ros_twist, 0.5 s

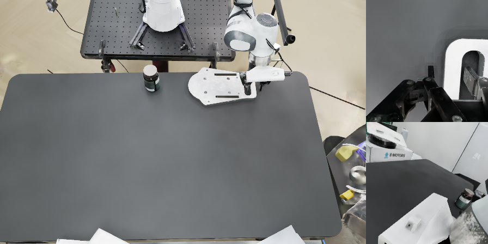R 320 385 23, 14 8 -99, 2 -100 -8, 45. Camera 1031 79 1109, -45 0 -89, 0 100 0

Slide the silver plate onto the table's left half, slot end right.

twist: {linear: {x: 0.000, y: -0.001, z: -0.004}, angular: {x: 0.00, y: 0.00, z: 0.00}}
gripper: {position: 0.045}
